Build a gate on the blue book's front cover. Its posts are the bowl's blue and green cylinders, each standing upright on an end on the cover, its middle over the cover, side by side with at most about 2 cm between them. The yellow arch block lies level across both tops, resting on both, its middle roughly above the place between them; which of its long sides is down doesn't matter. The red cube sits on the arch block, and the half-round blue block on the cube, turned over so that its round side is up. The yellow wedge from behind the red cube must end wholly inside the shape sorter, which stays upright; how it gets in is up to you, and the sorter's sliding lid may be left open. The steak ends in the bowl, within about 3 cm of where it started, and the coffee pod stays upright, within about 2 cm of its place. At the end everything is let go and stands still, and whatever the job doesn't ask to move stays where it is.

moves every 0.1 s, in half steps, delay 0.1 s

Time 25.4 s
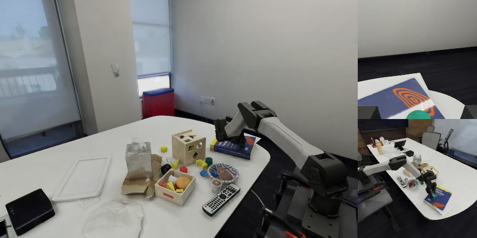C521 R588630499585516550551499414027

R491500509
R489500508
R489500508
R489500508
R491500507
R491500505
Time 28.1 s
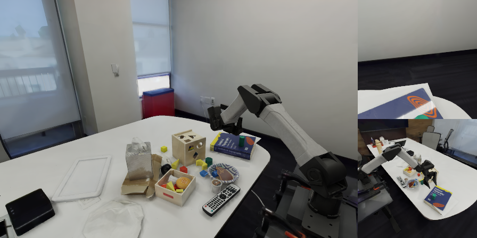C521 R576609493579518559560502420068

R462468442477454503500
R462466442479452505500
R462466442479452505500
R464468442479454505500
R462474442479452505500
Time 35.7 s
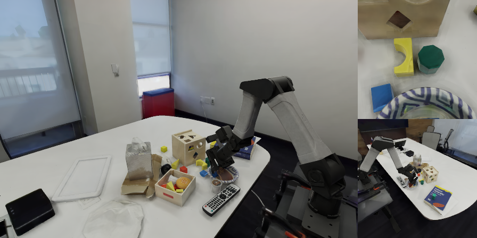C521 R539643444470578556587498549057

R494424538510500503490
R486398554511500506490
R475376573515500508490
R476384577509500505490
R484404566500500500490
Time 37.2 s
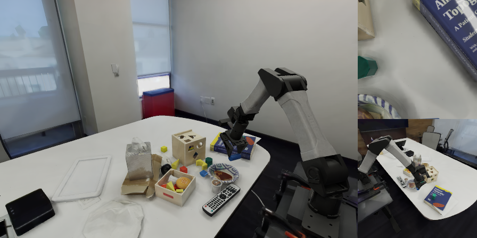C521 R564631460486593534592500538057

R571506527487504492490
R563506524489502492490
R554520520491502495490
R544530515491502495490
R529530506493500495490
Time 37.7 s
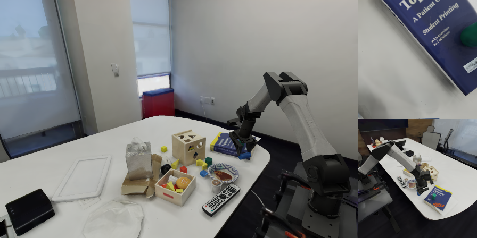C521 R577634465491596526594500534057

R516534502495498495490
R506530503
R501530504
R501526504
R501522506
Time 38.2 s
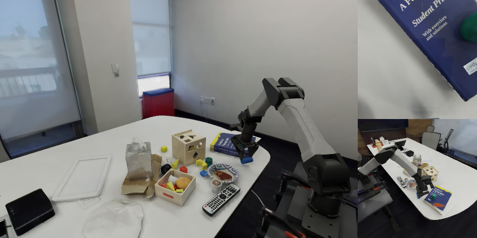C521 R580641464492597522594500534057

R501518506
R501516506
R501516506
R501518506
R501514504
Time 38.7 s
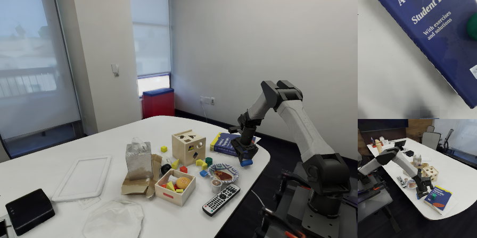C521 R580644465492597522594500535057

R501508504
R501502506
R501500506
R501500506
R501500506
R501500504
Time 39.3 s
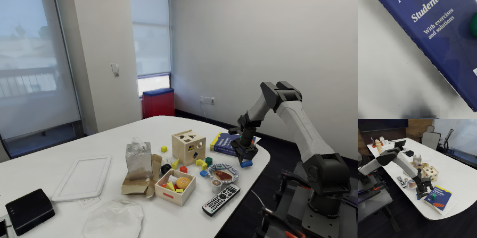C521 R580646465492597522594500535057

hold
hold
hold
R500500500500500498518
R502500500500502500518
R502500500500502500513
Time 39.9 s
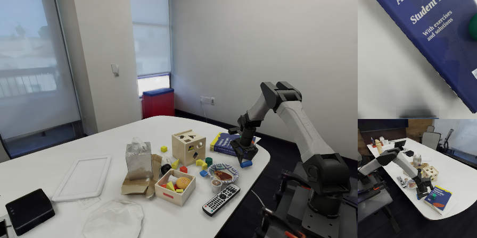C521 R580646465492597522594500535068

hold
R497454508504500501500
R498410516508500501500
R496374516508496499500
R492342525514492500500
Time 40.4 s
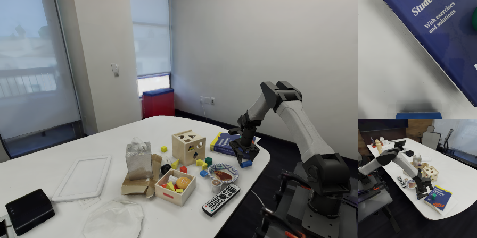C521 R581644463492598518594501535074

R492352529515478496500
R488378523509466493500
R487418506502454488489
R484442498498448488489
R486446500500446488500
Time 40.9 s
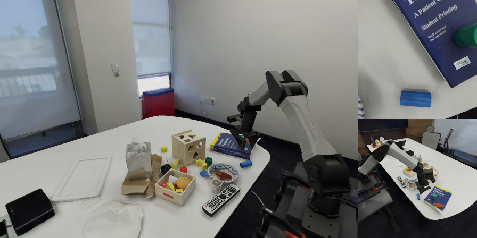C521 R581626464493598516587498548062

R487446506502446488500
R489448506502446488500
R489450506502446488500
R489452506502446488500
R489456504502446488500
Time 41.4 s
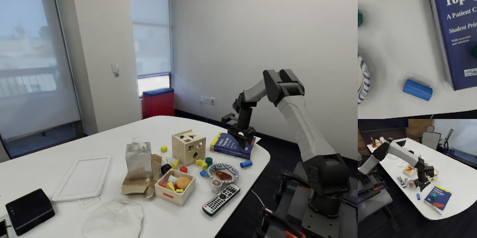C521 R579621462496599510567496574062

R490462502502446488500
R488466502500444488500
R490470500500444488500
R490474498500444488500
R490480498498444488500
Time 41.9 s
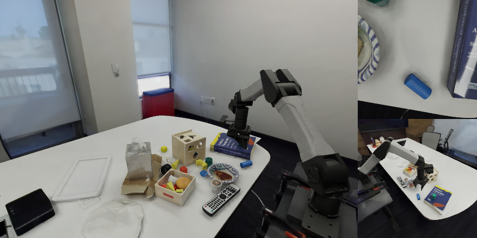C521 R578619462500600506540495592062

R491486493496446487500
R492492487494446487500
R493498483492446487500
R495502481492446487500
R494502485494444487500
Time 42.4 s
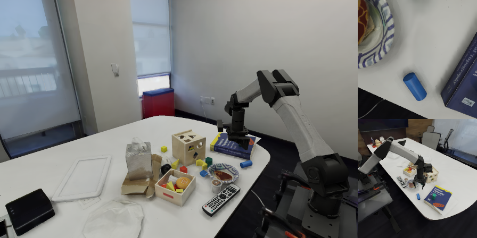C521 R577621462506600504509495600062

R494506485494444487500
R494506489494444485500
R495510493496452487500
R495514495498460490500
R499518492497468491500
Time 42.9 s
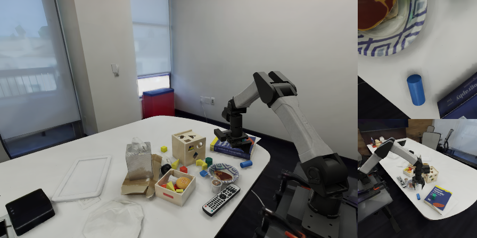C521 R577625462512599504478499597062

R500516488495476493500
R500518484495484495500
R498520486494490497500
R501524482494494499500
R501528482494496499500
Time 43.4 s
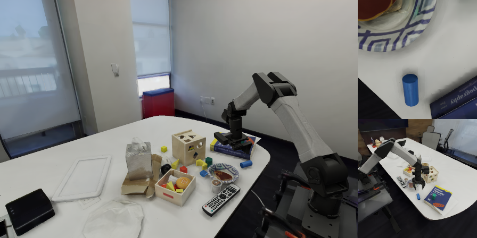C521 R577627463514599507467498594062

R503532480492496499500
R504532476490498498500
R504526476492498499500
R503518480494498499500
R503512480494498499500
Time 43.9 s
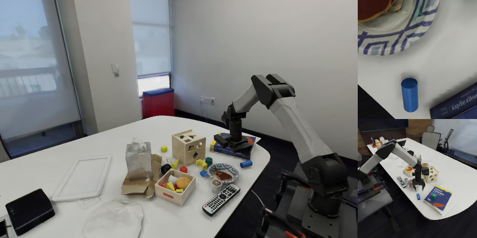C521 R577630464514599507466498594062

R503512478492498499500
R503512478492500499500
R503512478492500499500
R503510478494500499500
R502508484
R501502492
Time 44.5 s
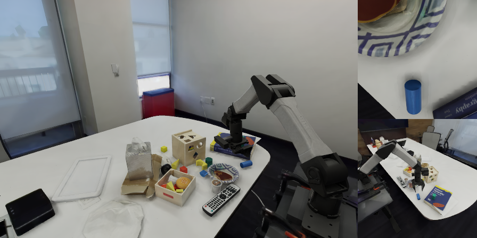C521 R578632462515599505466500594062

R498496502
R498496502
R498496502
R498496502
R498496502
R498496502
R498496502
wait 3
R498514500500498502500
R498530500
R500546498500496502500
R505560493496496501500
R508568487492496501500
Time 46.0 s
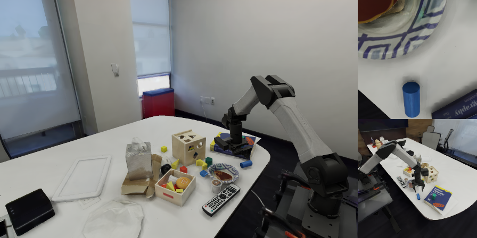C521 R577634463514599508465498594062

R510566487492498501500
R507548491494498501500
R505540493
R507538495
R507542495
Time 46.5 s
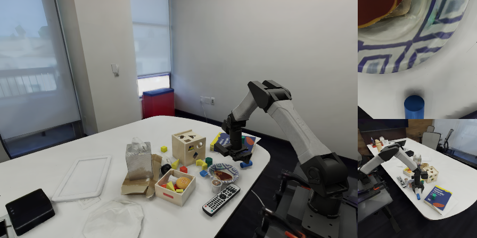C521 R578641462514599506463500593062

R507538493
R509536493
R509534497
R509534497
R510536498
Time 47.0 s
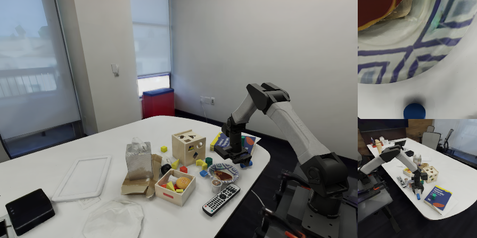C521 R578645461515599505463500593062

R509530497
R509524497
R508518499
R508518499
R508518499
R508518499
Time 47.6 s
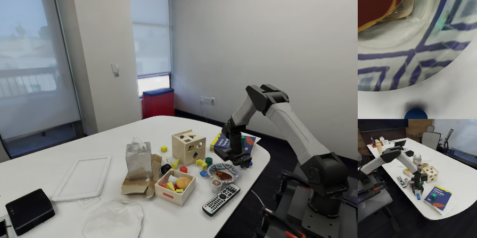C521 R578647461515599505463501593062

R507516497
R502508500
R497502504
R497498506
R497498504
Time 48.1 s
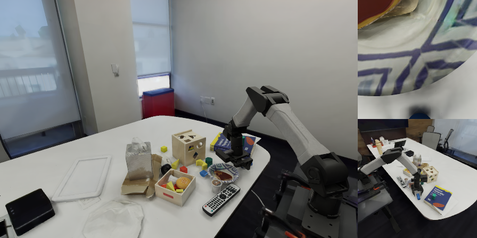C521 R579649461514599504463502593062

R497498504
R497498504
R499498504
R499498504
R499498504
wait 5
R500500500500500500460
R500500500500500500460
R500500500500500500469
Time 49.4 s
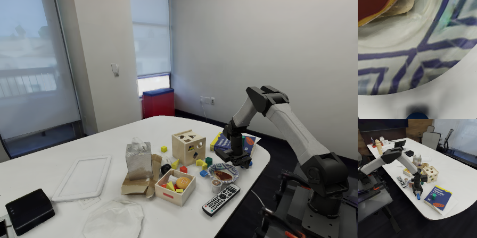C521 R579649461514599504463501593038

R500500500500500500489
R500500500500500500491
R500500500500500500491
R500500500500500500491
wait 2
R500500498
hold
R497452508504500501490
R495404517510500502490
R497384518512504512490
R497370522515510521490
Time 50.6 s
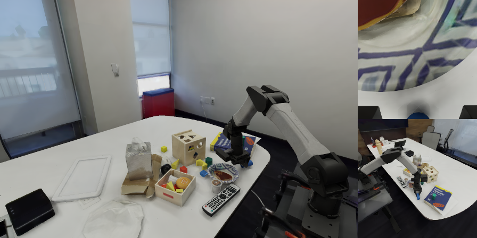C521 R579646460514599503463503593026

R502394516514516530490
R508428501508518538490
R508458487504520543490
R504468484503522547490
R497464491505522549490
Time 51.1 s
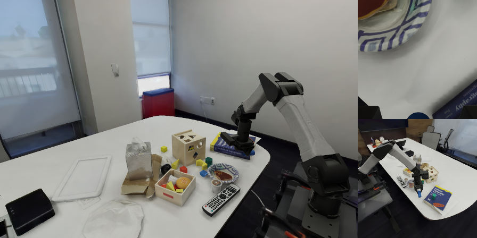C521 R581633463495600508473491596026

R492458497507522550490
R492460499509524550490
R491464495507524550490
R492472489503524549490
R492476489500524551490
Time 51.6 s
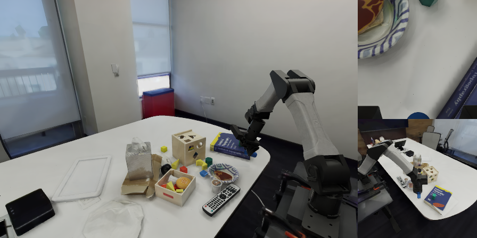C521 R583633463468594514491482598026

R490470500504524551490
R491464509506524552490
R490462513504522551490
R490464515502522551490
R490466525502522551490
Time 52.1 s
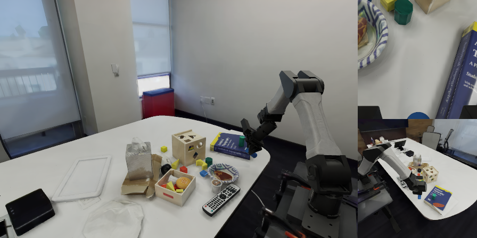C521 R584631466445580524512479597026

R491470531502522551490
R490476537500522553490
R492476539498522552490
R492474539498522554490
R494472540498522554490
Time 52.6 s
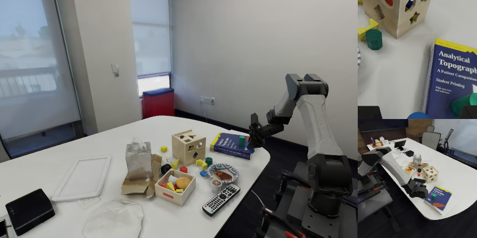C521 R585627476429559539532478592026

R493474535494522556490
R494478529490520555490
R494482525485518556490
R494484523483518558490
R494504515480516554490
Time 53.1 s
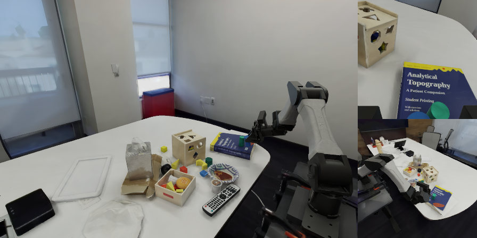C521 R587622488422531554550478584026

R493520505472512548490
R492532497470510540490
R493524495475506531490
R497514495481504519490
R500506498486502512490
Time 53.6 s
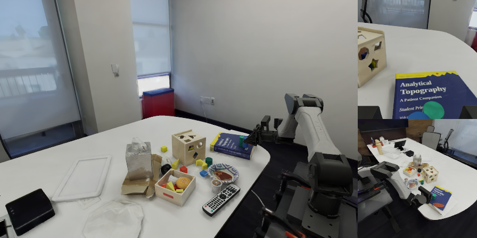C521 R586627491421516559559495581026

R502506500493502507490
R502512500495502505490
R502516500495502505490
R502516498495500503490
R504508501
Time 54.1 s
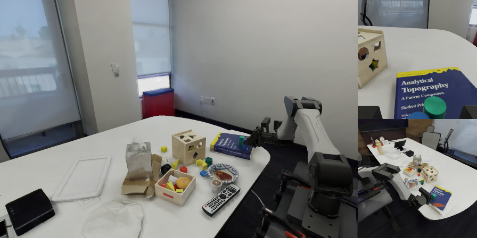C521 R586629491420515559559499581026

R504504501
R502504498
R502504498495502503490
R502504498495502503490
R502504498495502503490
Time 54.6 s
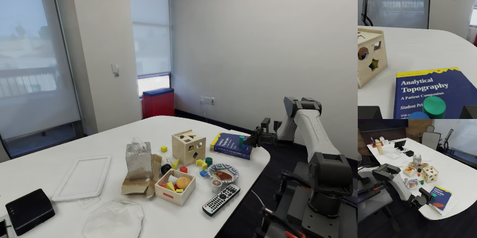C521 R586629491420515558559499581026

R502504498
R502504498
R500504498
R500504498
R500504498
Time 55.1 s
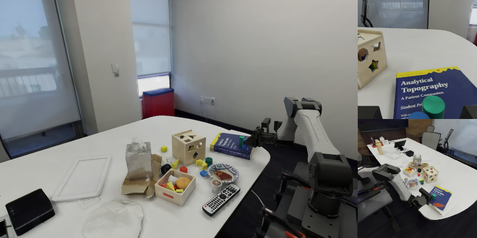C521 R586629491420515559559500581026

R500504498
R500504498
R500504498498500500540
R500504498498500500540
R500502498498500500533
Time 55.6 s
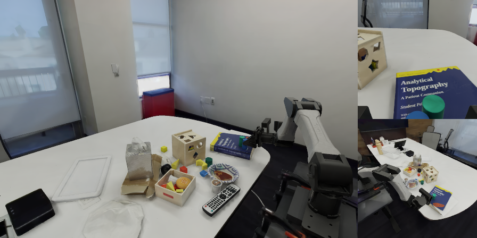C521 R586630491420515559559501580046

R500496502502500498511
R500492502
R500492502
R501454506
R501416508507500497500
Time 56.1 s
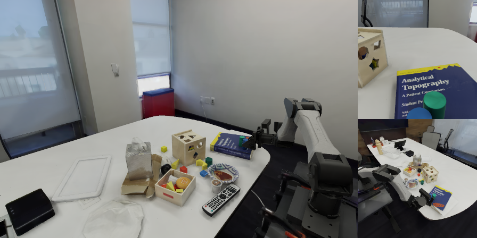C521 R586631490420515558559503580068

R494370501507504497500
R488326502511510496500
R492352511513510496500
R475370494504520501500
R449396466491530505500
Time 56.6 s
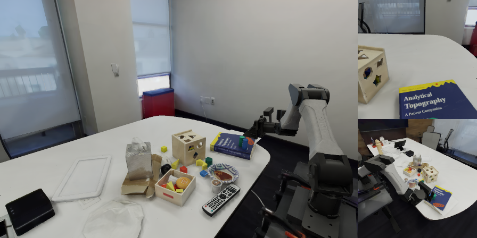C521 R586612489423515562563501578068

R426396444482538509460
R422374452489544508460
R432364457493548509460
R442370455492552511470
R446410453484554514491
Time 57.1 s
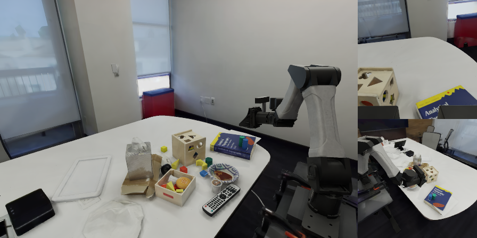C521 R571593476436520574577510563005

R449448452478554515500
R470476469482542511500
R472492469482544511500
R467496465480548511500
R448504458476550511500
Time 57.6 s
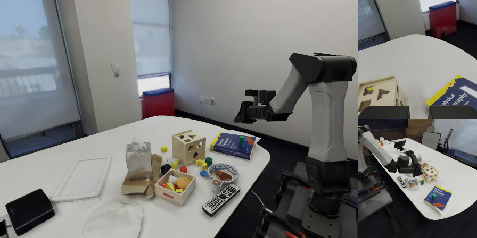C521 R561588467456529585589521540000

R441504463478552511500
R471496479489542508500
R480508485489542506500
R476520484487544506500
R468524483487538506500
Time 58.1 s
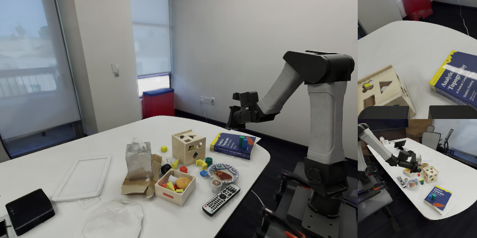C521 R550593460475543587595527514000

R459534488489536506500
R462544494489538506500
R458552496487540504500
R469528501495530505500
R467522505499532508500
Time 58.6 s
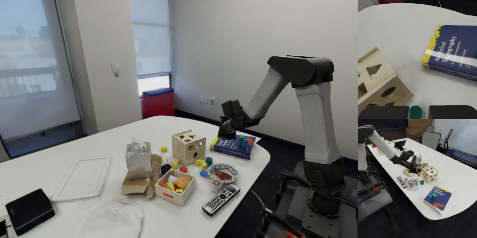C521 R542606455492555583596525493000

R459526506499534508500
R447534502497534508500
R438538497494536511500
R435534500496542514500
R442516509504538515500
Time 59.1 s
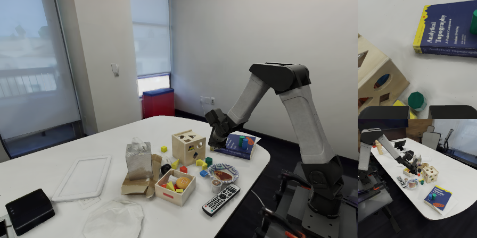C521 R534617452508562578594522473000

R436516510505538517500
R436522508502538516500
R438522509504536517500
R453524519505528517500
R469520530508522515500
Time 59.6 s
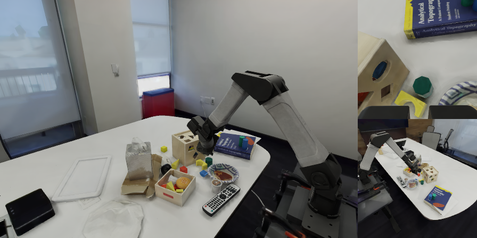C521 R524626452521567571585523453000

R481520533504516511500
R488520528503512507500
R488514523503510507500
R495508521503508505500
R499504522503506505500
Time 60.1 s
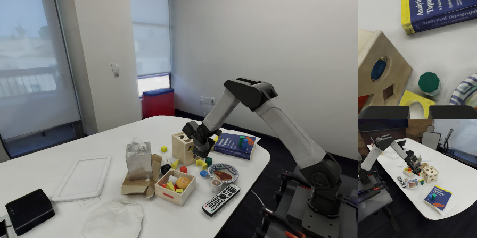C521 R521631455524568570581526447000

R500502524506504503500
R500504524
R496504524
R496504524
R495498519
